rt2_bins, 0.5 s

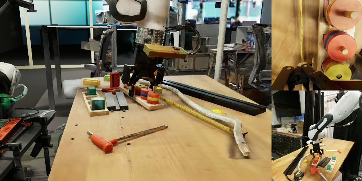R 580 63 20, -12 -2 -99, -85 -52 11, 67. Camera 600 -754 265, -4 96 -27, 100 5 0

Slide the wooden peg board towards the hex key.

0 128 128 128 128 128 128 42
